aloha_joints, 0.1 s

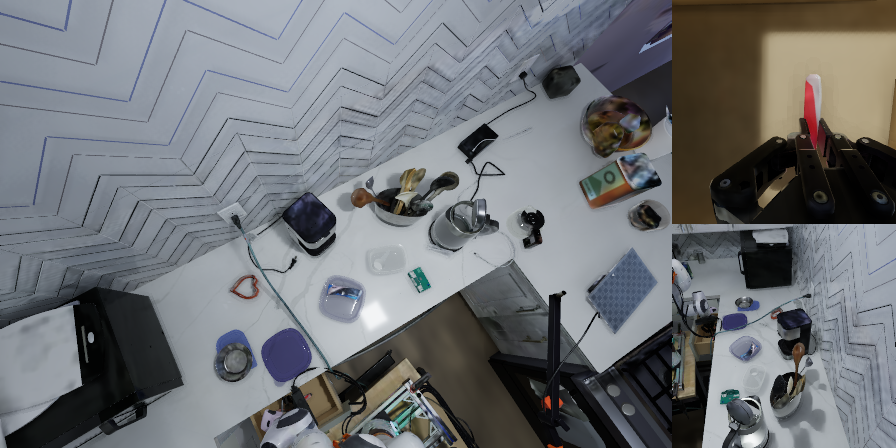R joints 3 9 30 -158 -52 155 -2, 283 176 -158, 9 -27 -96, -99 10 -12, 14. Camera 426 -112 1348, 24 -18 -95, -60 -80 0
[0.055, 0.151, 0.515, -2.766, -0.909, 2.701, -0.030, 0.16]

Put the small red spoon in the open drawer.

[0.056, 0.143, 0.515, -2.770, -0.906, 2.698, -0.031, 0.00]
